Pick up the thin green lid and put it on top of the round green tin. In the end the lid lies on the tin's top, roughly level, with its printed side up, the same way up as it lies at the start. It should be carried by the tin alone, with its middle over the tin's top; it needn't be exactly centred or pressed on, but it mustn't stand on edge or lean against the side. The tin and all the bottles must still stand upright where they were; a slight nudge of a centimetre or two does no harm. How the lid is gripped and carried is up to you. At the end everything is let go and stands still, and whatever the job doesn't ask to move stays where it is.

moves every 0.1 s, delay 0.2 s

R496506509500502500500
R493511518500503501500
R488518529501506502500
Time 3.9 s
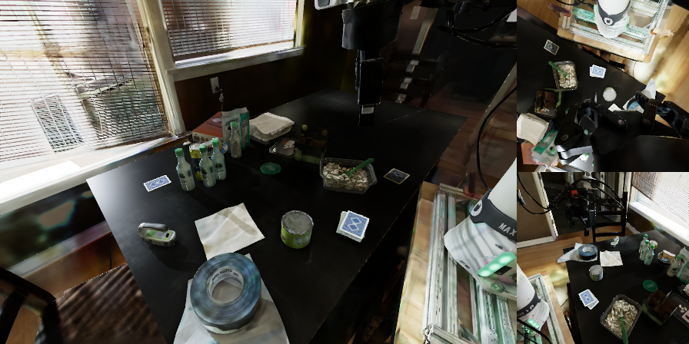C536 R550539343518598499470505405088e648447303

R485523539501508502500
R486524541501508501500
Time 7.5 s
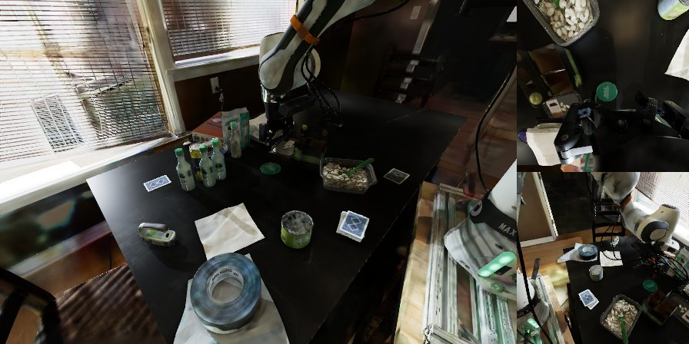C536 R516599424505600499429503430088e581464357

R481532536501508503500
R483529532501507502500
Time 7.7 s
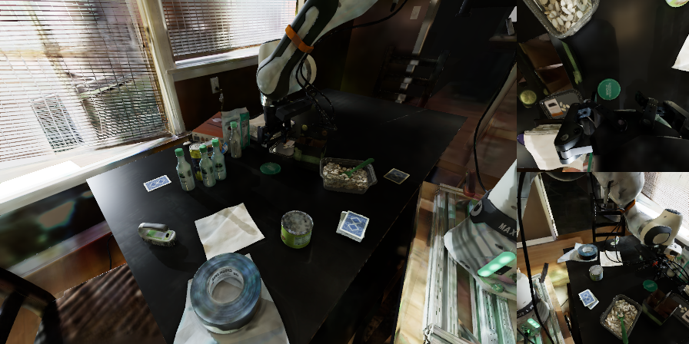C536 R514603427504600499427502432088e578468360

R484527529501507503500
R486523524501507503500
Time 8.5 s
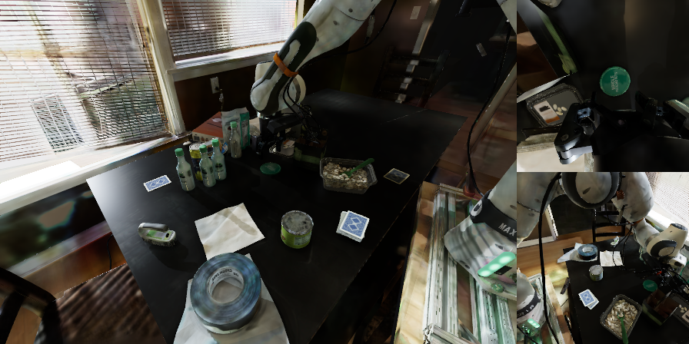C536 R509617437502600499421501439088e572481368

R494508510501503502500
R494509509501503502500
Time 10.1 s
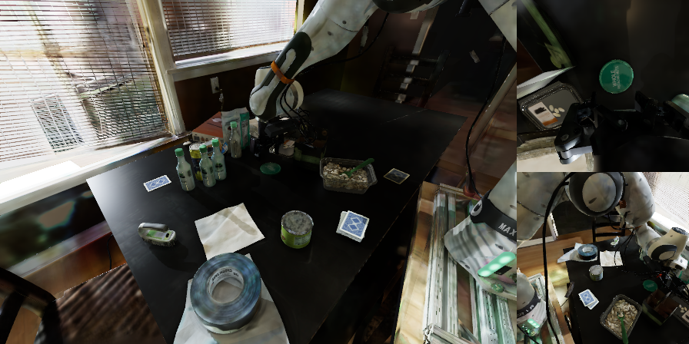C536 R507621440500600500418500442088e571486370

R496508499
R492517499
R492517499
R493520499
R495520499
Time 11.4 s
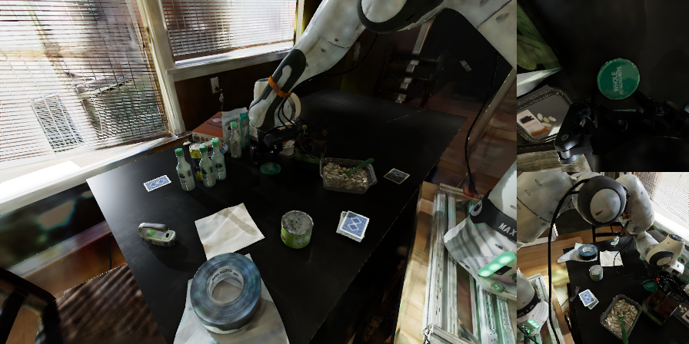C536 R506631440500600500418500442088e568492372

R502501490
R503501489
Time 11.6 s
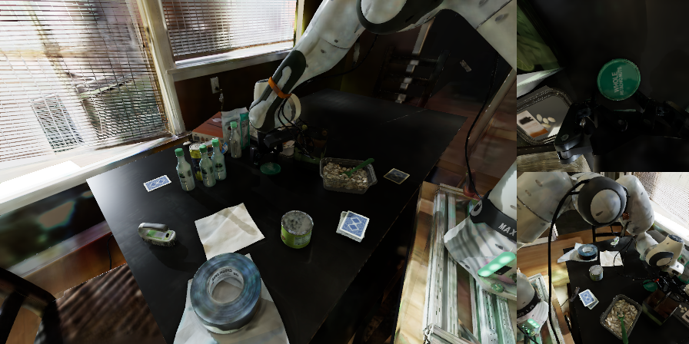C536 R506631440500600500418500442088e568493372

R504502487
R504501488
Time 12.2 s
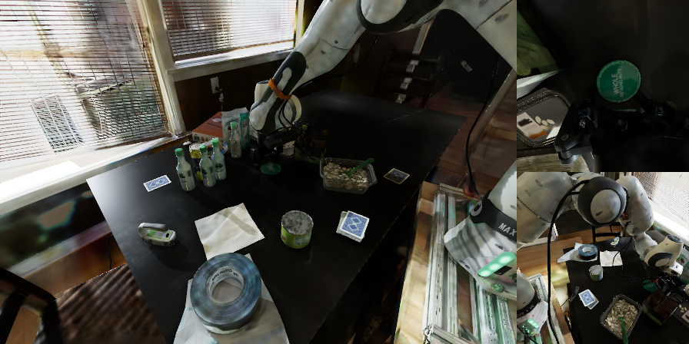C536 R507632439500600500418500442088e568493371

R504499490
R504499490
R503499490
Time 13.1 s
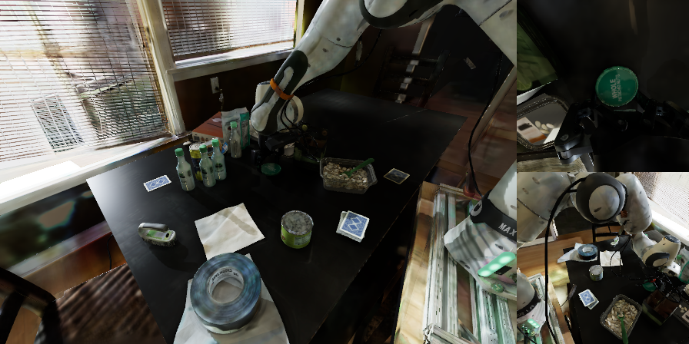C536 R508632436500600500418500442088e568491371

R499499503
R499499502
R499499502
R499499502
R499499502
R499499502
R499499502500500500460
R499499502500500500460
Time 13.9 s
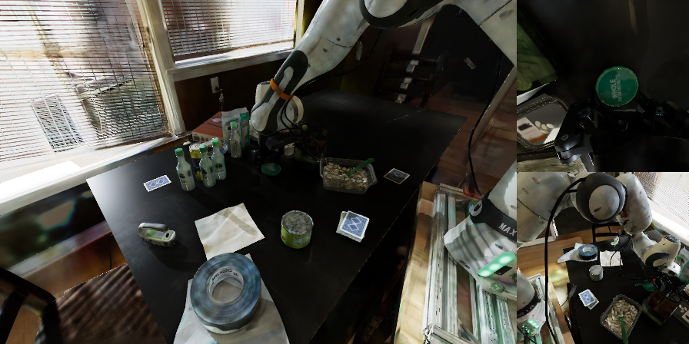C536 R508632436500600500418500442088e568491371

R500499502500500500460
R500500502500500499460
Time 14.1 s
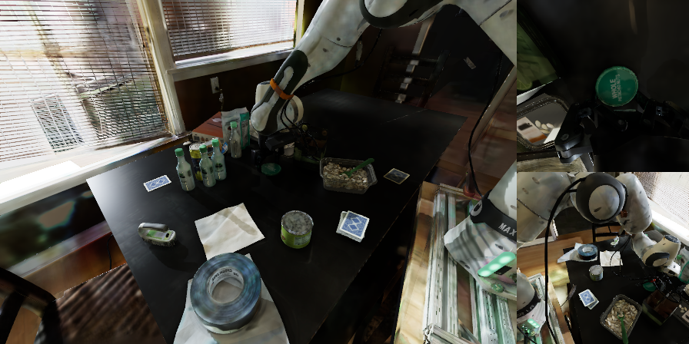C536 R508632436500600500418500442087e568491371

R500500502500500499460
hold
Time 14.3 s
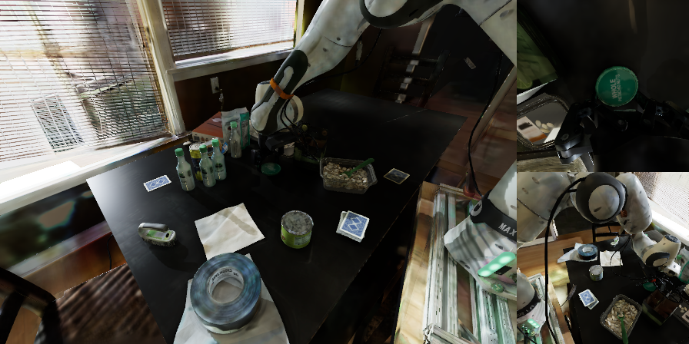C536 R508632436500600500418500442087e568491371

hold
R501501500
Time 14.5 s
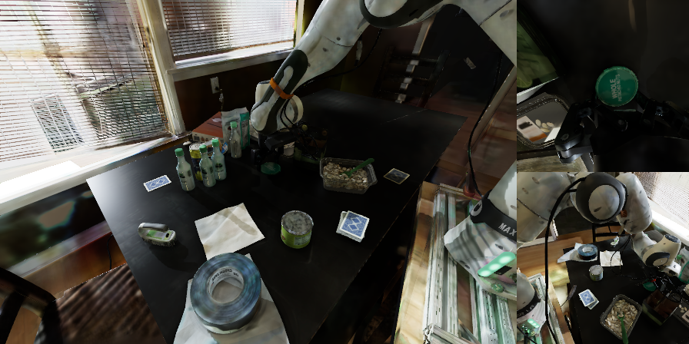C536 R507631437500600500418500442087e568491371

R501502500
R499496499
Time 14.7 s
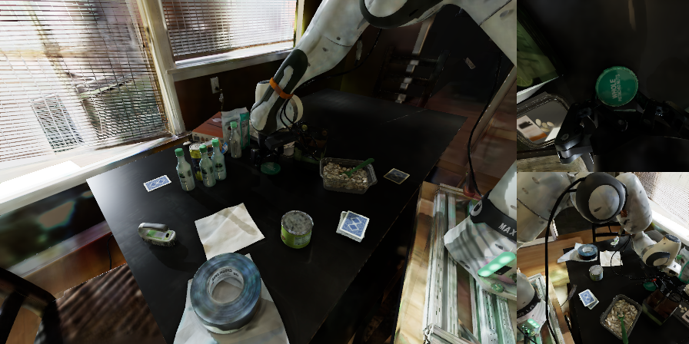C536 R507631437500600500418500442087e568491371

R497490498
R495478492
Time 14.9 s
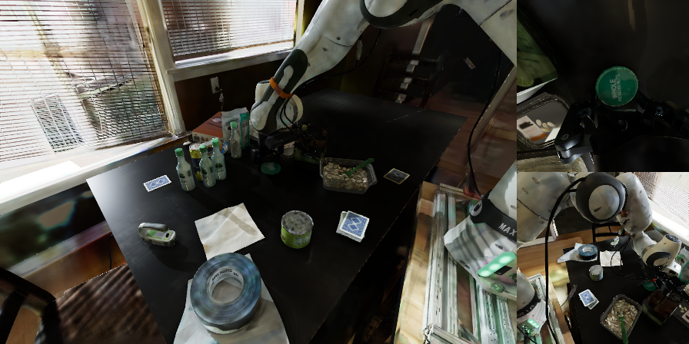C536 R507631437500600500418500442087e568491371

R494467485
R498458468
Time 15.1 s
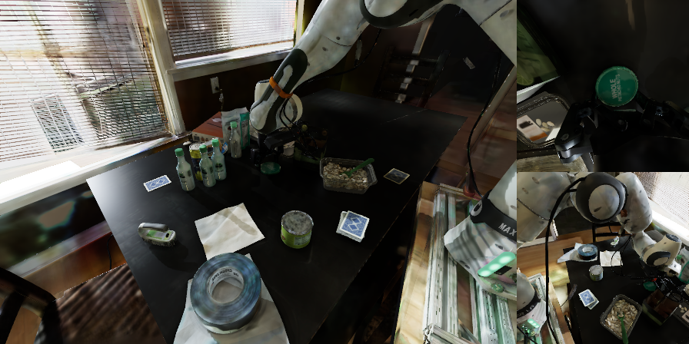C536 R507631437500600499418500442087e568490370

R505453451
R513459441
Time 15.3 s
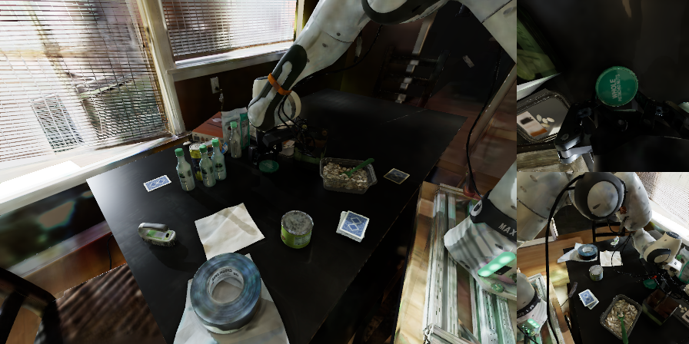C536 R505627436500600500418500442087e568488369

R519466438
R522473440
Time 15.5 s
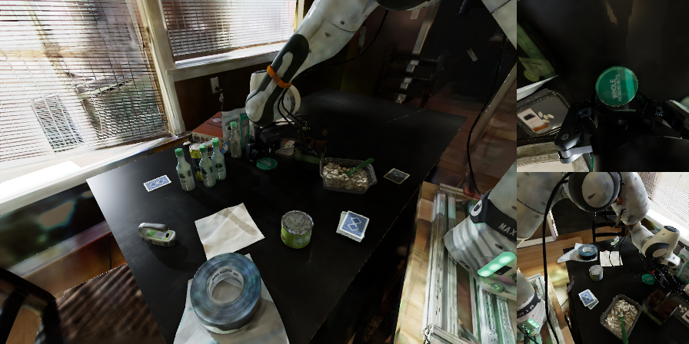C536 R503621430500600499418500443087e569483365

R520482456
R520486458
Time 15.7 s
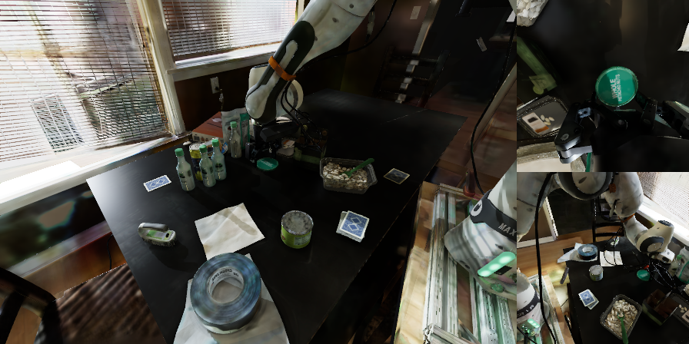C536 R504617422501600498418500443087e570477361

R519488458
R519488453
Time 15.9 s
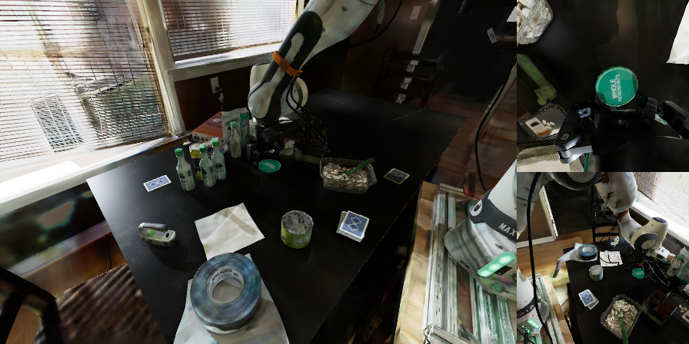C536 R506614415501600498418500443087e572472358

R516489462502499501490
R516488459502499502490
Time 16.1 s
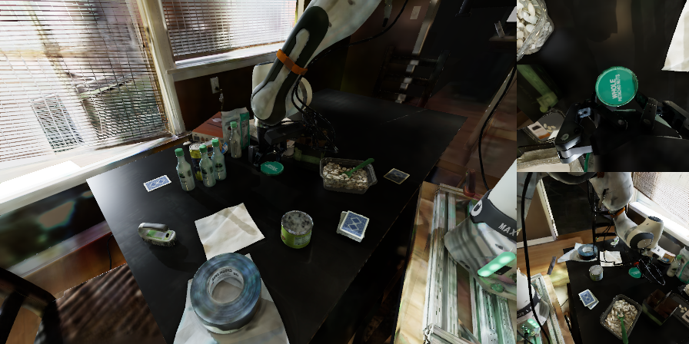C536 R508614410502600498418500443087e573469355

R516488458503499502490
R517489452503499502490
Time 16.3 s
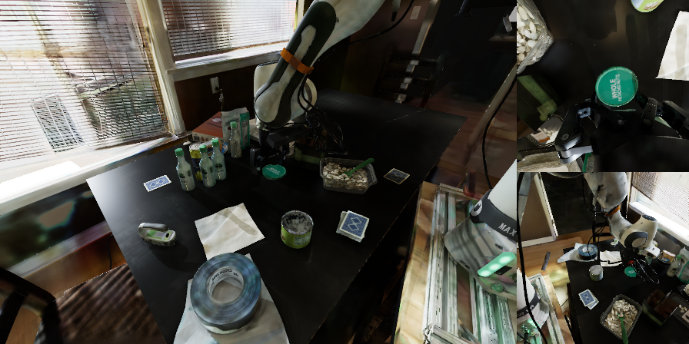C536 R510613404502600498418500443087e574467352

R514491460502499501490
R515491458
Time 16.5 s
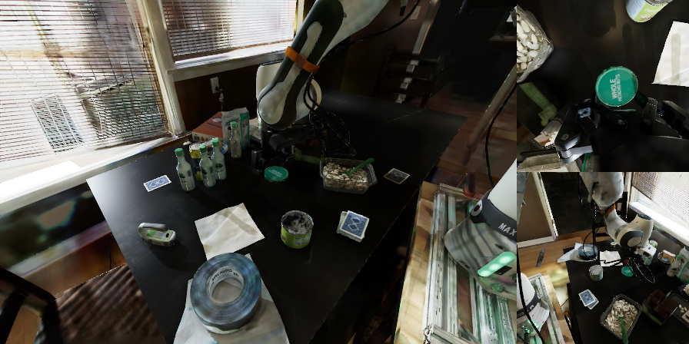C536 R511612399502600498418500443087e575464350

R515491458502499502490
R517492454503499502490
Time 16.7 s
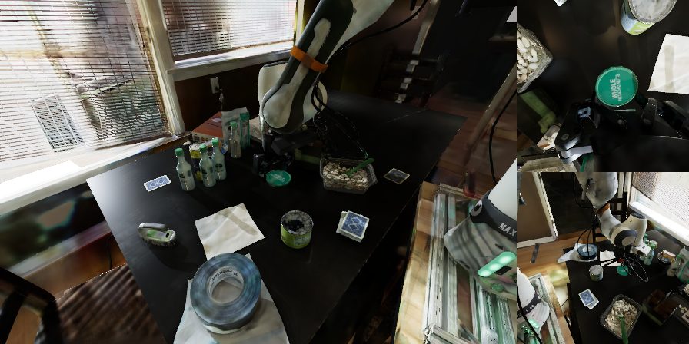C536 R513611393502600498418500443087e576462347

R514493462503498502490
R514494459502498502490
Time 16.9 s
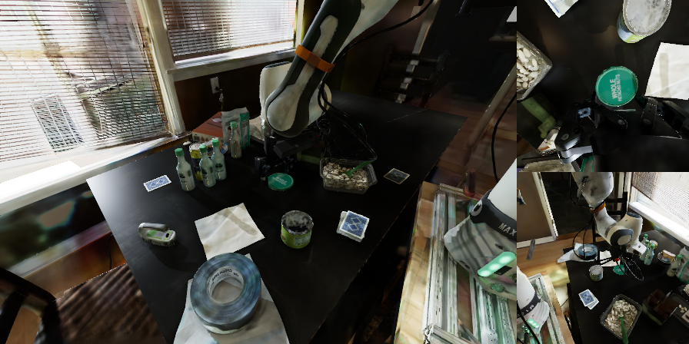C536 R515611386502600498418500443087e578460344

R514494458502498502490
R516495453502499502490
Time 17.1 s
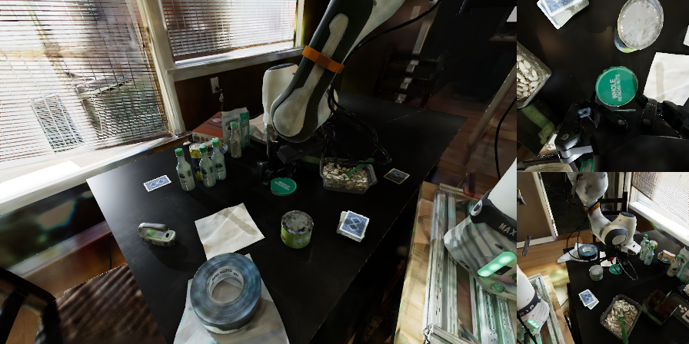C536 R516611382502600498418500443087e579458342

R513495462502499502490
R514496460502499502490
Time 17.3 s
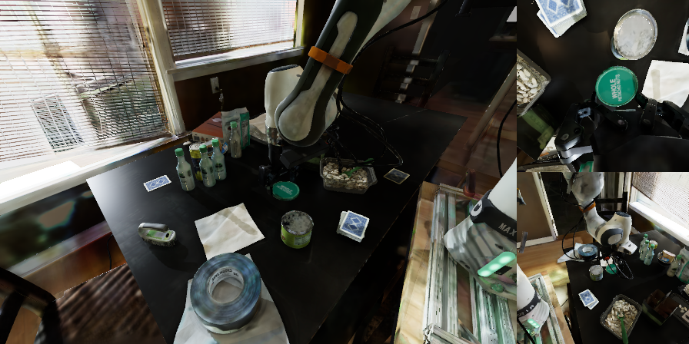C536 R518611376502600498418501443087e580457340

R513497461502498502490
R513499462502498502490
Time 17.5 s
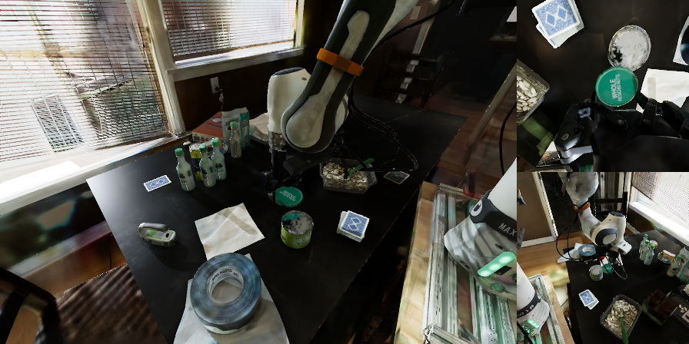C536 R519611370502600498418501443087e580456338

R511498468502498502490
R510500473502499503490
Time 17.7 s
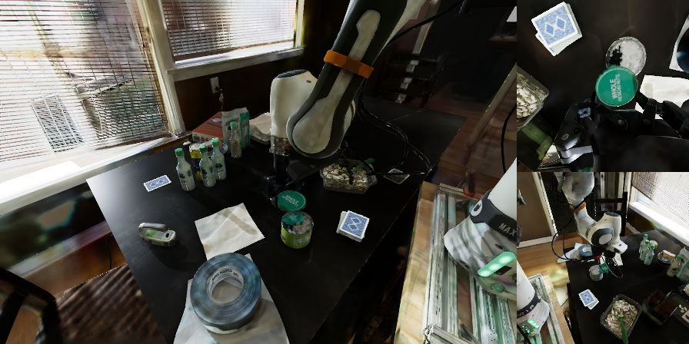C536 R521612365502600498418501443087e581455336

R509500478502499503490
R508501480502499503490
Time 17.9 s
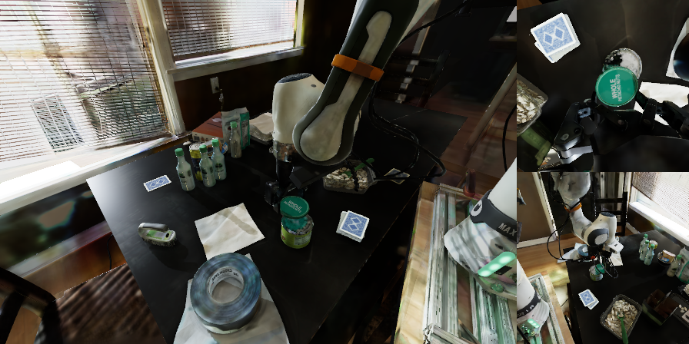C536 R522612361503600498418501443087e581454335

R508501482502498502490
R506501484502498502490
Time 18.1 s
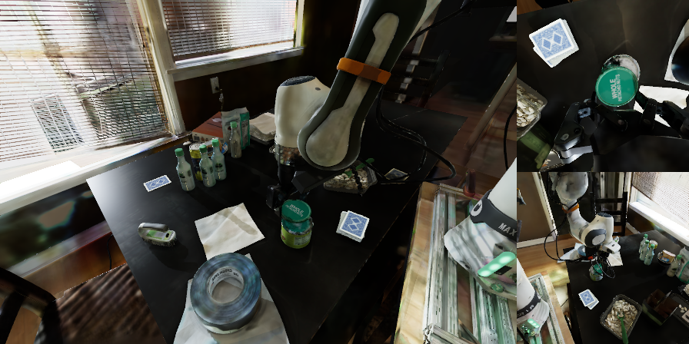C536 R523613358502600498418501443087e581454334

R505502488502498502490
R504504491502499503490
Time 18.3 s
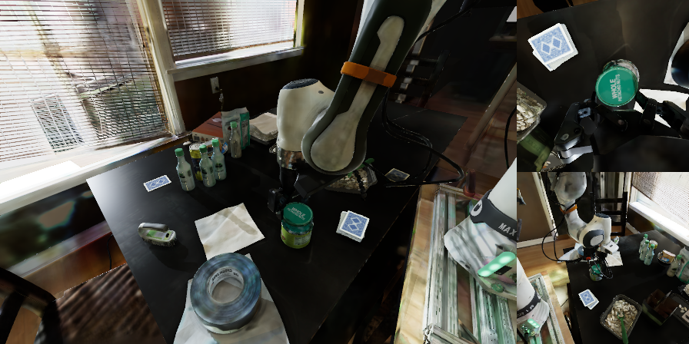C536 R524614356502600499418501443087e581454333

R504505494501499503490
R504506496
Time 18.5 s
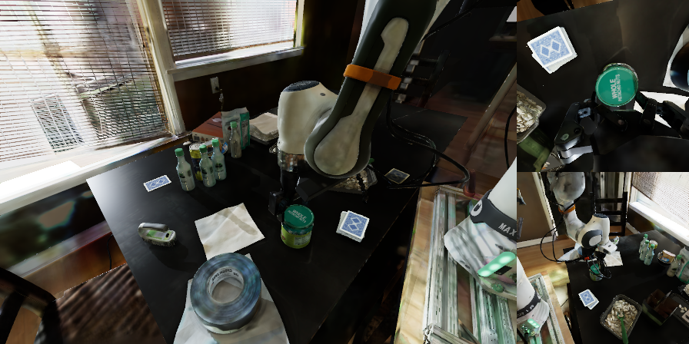C536 R524614354502600499418501443087e581454332

R503507496
R502506497
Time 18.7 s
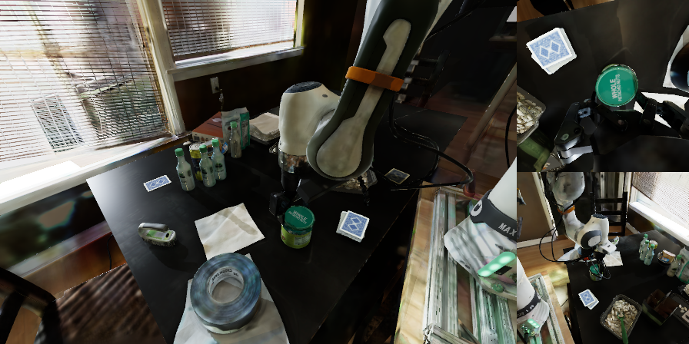C536 R525615354502600499418501443087e580454332

R501505497
R501503498
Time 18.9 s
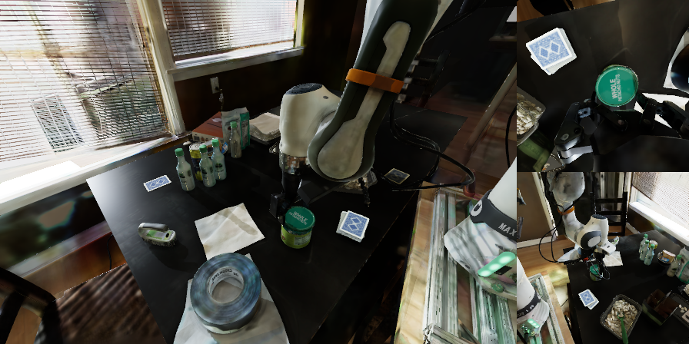C536 R525615353502600499418501443087e580455332

R501502498
R501502498
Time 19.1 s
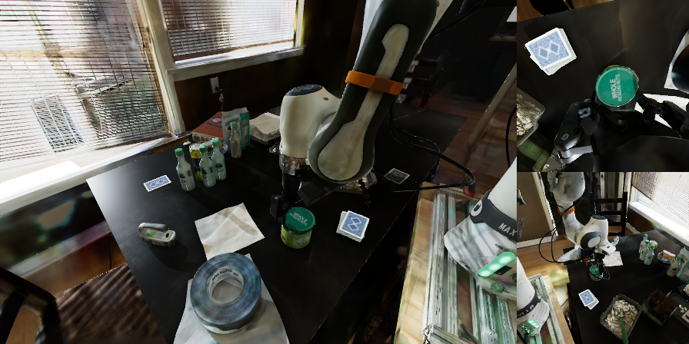C536 R525616353502600499418501443087e580455333

R501502498
R502502498
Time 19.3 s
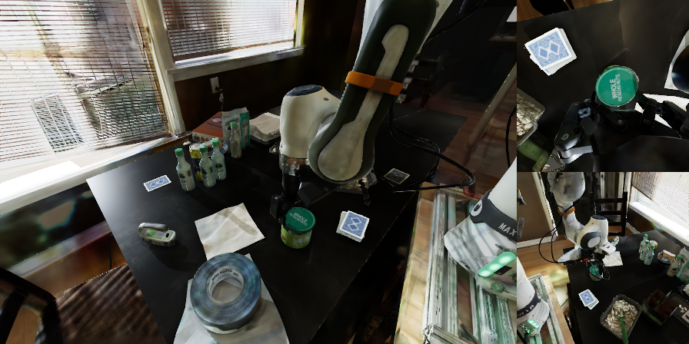C536 R525616353502600499418501443087e580455333

R502501499
hold
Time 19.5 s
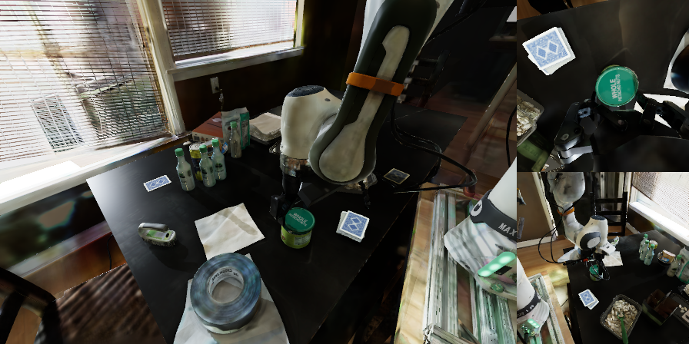C536 R525616353501600499418500443087e580455333

hold
hold
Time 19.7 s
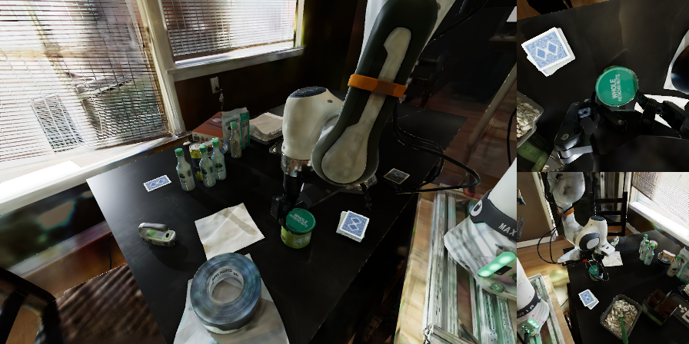C536 R525616353500600499418500443087e579455333

hold
hold
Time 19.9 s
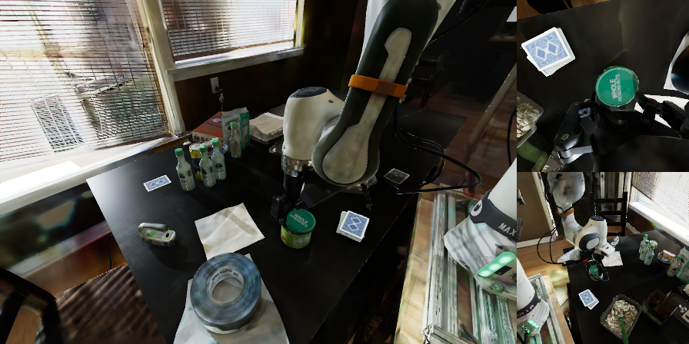C536 R525617353500600499418499443087e580455333

R500499500501499500514
hold
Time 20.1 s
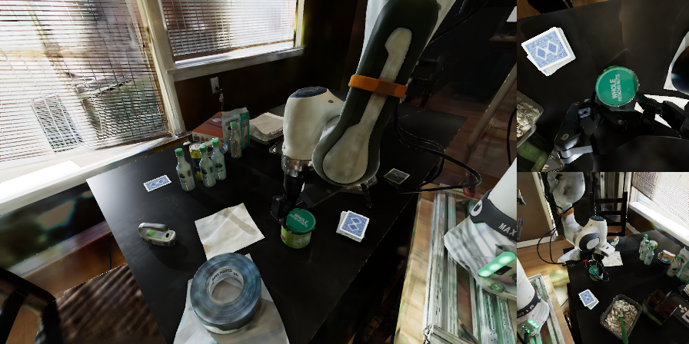C536 R525616353500600499418499442087e580455333

hold
hold
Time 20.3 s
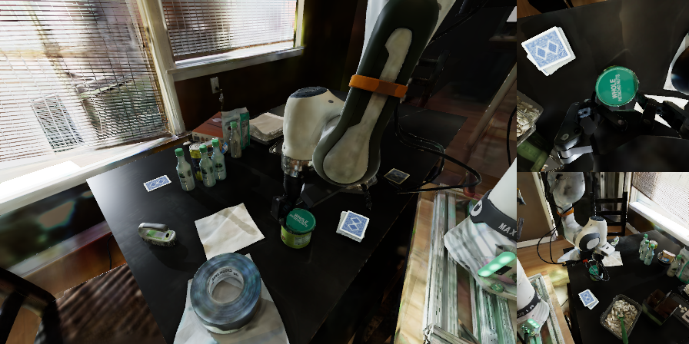C536 R525616353500600500419500441088e580455333

hold
hold
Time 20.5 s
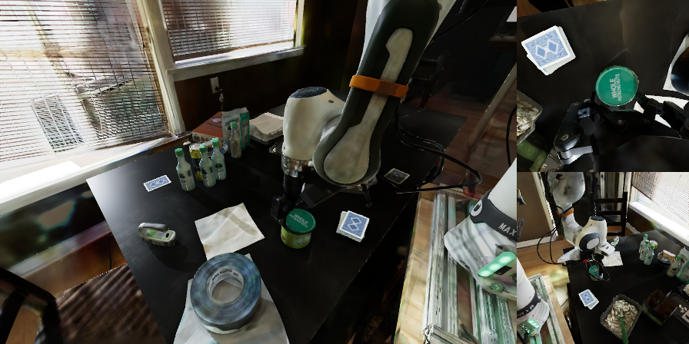C536 R525616353500600500419500441088e580455333

hold
hold
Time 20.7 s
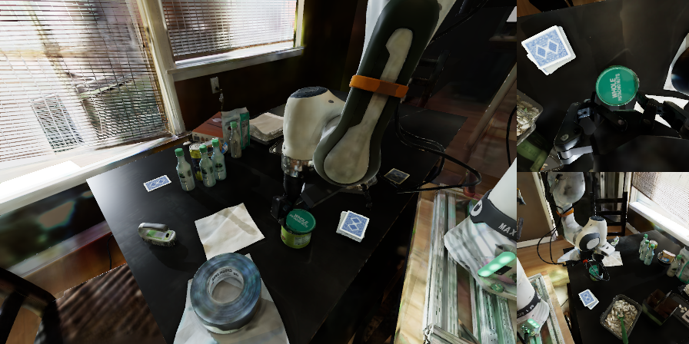C536 R525616353500600500419500441088e580455333

hold
hold
